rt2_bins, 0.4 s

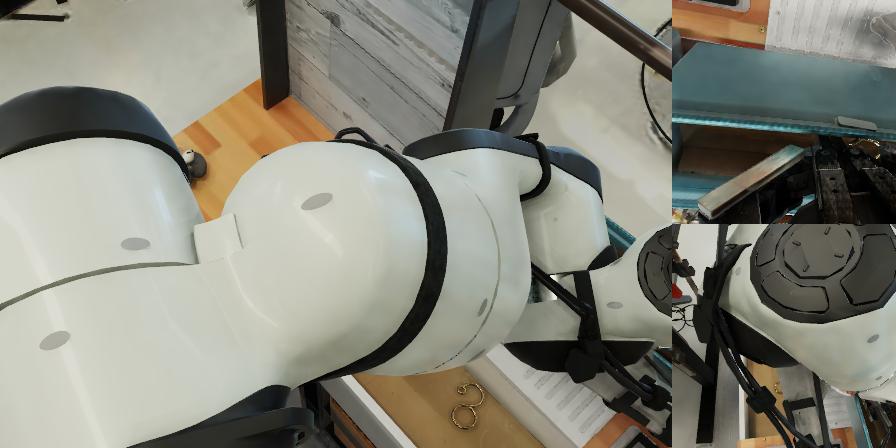R 760 -219 268, 39 3 -92, -22 97 -6, 4. Camera 306 -251 1033, 30 38 -87, 79 -61 0

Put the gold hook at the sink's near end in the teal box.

0 128 128 128 128 128 128 255
